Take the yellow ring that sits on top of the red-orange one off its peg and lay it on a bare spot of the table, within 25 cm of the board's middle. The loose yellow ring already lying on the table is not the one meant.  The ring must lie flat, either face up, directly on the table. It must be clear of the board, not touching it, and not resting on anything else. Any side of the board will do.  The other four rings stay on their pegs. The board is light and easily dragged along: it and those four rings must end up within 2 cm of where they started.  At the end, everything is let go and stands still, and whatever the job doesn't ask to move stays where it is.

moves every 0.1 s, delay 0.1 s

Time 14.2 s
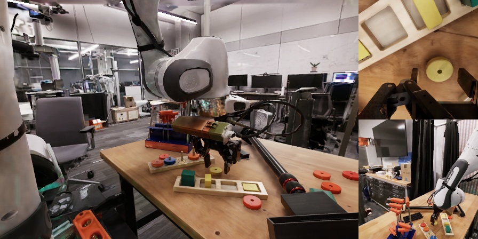C511 R527561370510599513422500562053e459414316

R496447496
R495445493
R494454491
R493464490
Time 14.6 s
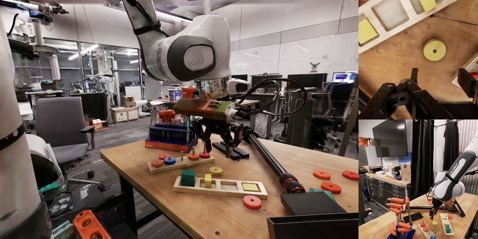C511 R528549372510598514421500561053e452411309

R493476490498502501500
R493484490498502501500
R494490490498502501500
R494494490497502501500
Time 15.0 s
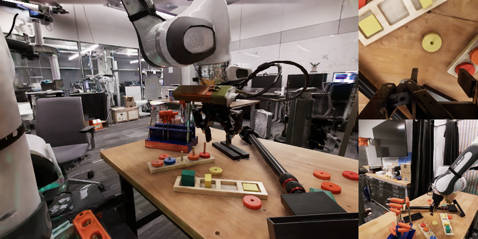C511 R527542372511598515421499561053e447410305

R494495490497502501500
R494495491497502501500
R494495491498502501500
R495495492
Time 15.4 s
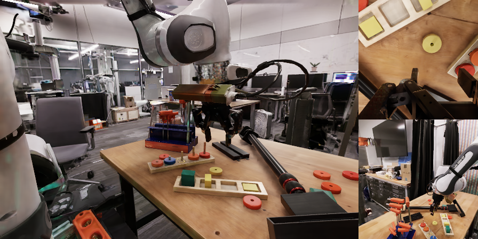C511 R527542371510598514421500561053e446410305

R496496494
R496498496
R496500499
R497501500
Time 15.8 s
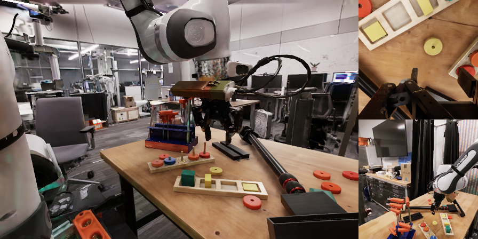C511 R527541369510599513422500562053e445410303

R498501501
R499501502
R500501502
R501501502
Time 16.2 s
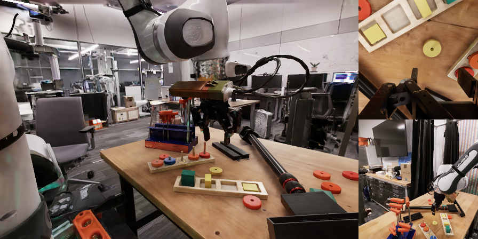C511 R526541369510599512422500562053e444409302

R501501502
R501501501
R502501501
R502501501
R502501501
R501501501
R501501502
R501501502
R501501501
R501501501
R502501501
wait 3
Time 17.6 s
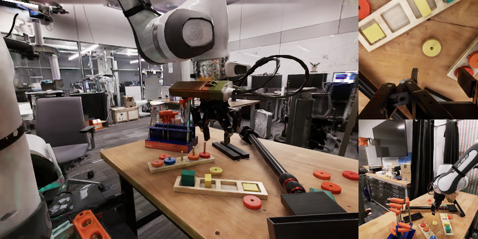C511 R526541369510599513422500562053e444409302

hold
hold
hold
hold
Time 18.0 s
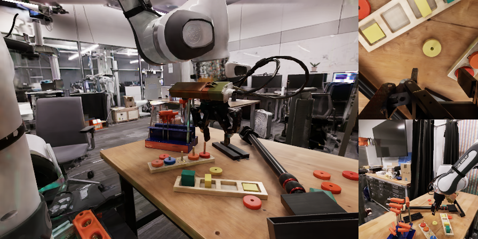C511 R526541369510599513422500562053e444410302

done
